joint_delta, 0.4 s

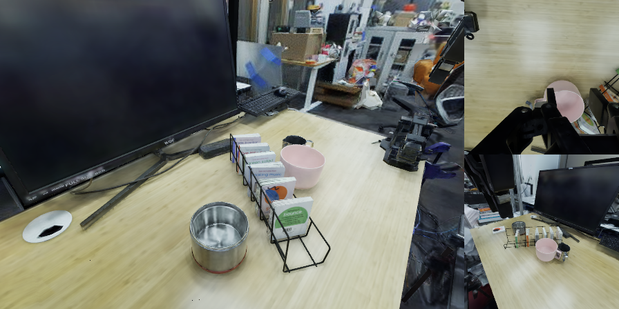R joints -1 -38 -10 -148 -5 118 -16, 378 -81 341, 13 1 -99, -11 99 -1, 41. Camera 360 512 432, 57 -62 -54, -73 -69 3

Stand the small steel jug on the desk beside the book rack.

R518635484565501558471501
